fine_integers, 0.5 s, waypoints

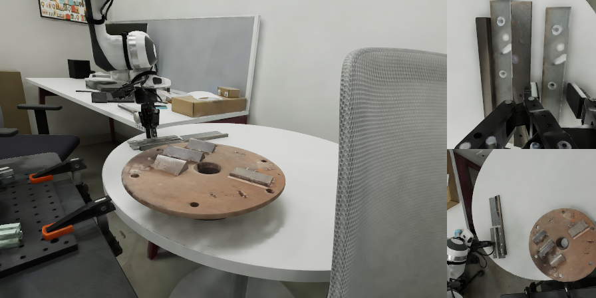R 456 335 18, 2 -27 -96, -6 96 -27, 33. Camera 150 -499 298, 57 75 -34, 81 -58 9
45648,33509,1769,-996,31000,-4314,3292

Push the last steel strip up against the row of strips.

45929,31836,1569,-1099,31038,-4353,3274
